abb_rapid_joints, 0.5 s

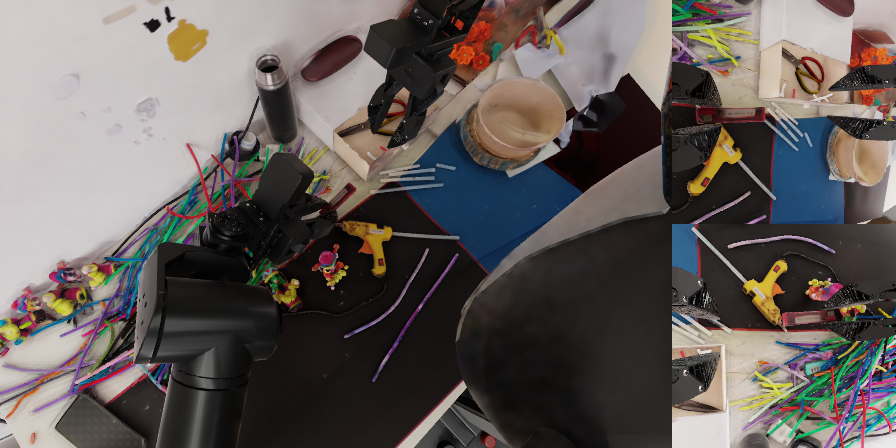R joints -93 -55 95 -129 -59 60 30, 355 -97 200, 1 38 -93, 100 -4 -1, 34. L joints -16 52 -32 -133 13 49 -56, 332 59 164, 1 -70 -71, -100 -3 1, 16. Camera 159 195 754, 23 -21 -95, -68 -73 0
T_ROB_R: MoveAbsJ [-93.2,-55.4,94.9,-129.3,-59.0,59.6,29.5], vmax, fine, tool0;
T_ROB_R: g_MoveTo 33.6;
T_ROB_L: MoveAbsJ [-16.4,51.7,-31.7,-132.6,13.5,48.8,-56.2], vmax, fine, tool0;
T_ROB_L: g_MoveTo 16.3;

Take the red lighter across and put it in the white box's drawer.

T_ROB_R: MoveAbsJ [-93.2,-55.4,94.9,-129.0,-59.0,59.6,29.7], vmax, fine, tool0;
T_ROB_R: g_MoveTo 34.4;
T_ROB_L: MoveAbsJ [-31.2,35.7,-46.0,-124.6,7.3,56.6,-56.9], vmax, fine, tool0;
T_ROB_L: g_MoveTo 0.0;
